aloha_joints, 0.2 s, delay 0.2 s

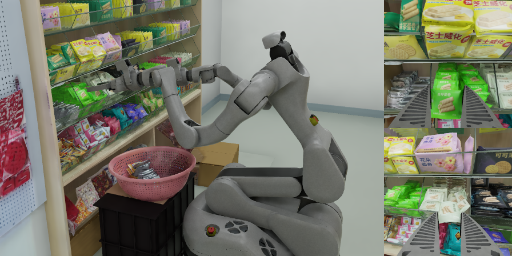R joints -37 -46 -2 -129 67 -44 -30, 691 -227 319, 97 16 -17, 16 -99 0, 51. L joints 12 -1 19 -111 -39 67 48, 766 68 354, 97 -1 -25, -1 -100 0, 73. Base. Camera -347 1677 858, 35 -87 -34, -93 -37 0
[0.205, -0.012, 0.328, -1.933, -0.683, 1.173, 0.846, 0.61, -0.651, -0.805, -0.027, -2.257, 1.164, -0.775, -0.520, 0.43, 0.000, 0.000, 0.000]

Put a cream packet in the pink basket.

[0.223, -0.005, 0.335, -1.946, -0.671, 1.159, 0.837, 0.60, -0.652, -0.806, -0.024, -2.262, 1.169, -0.778, -0.523, 0.41, 0.000, 0.000, 0.000]
